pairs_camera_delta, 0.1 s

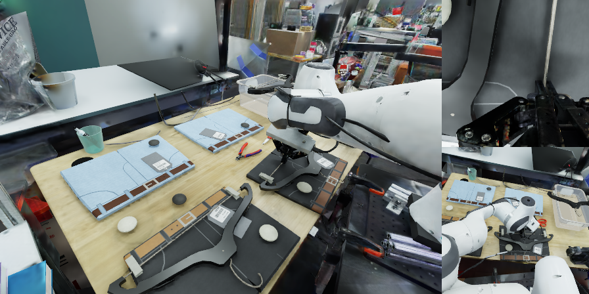R 230 45 769, -4 73 68, -79 -45 43, 5. Camera 481, 7 -83 -56

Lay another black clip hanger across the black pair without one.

position x=-11 y=-13 z=+6 rotation rx=+1.1 ry=-0.1 rz=+2.8 grip=-5
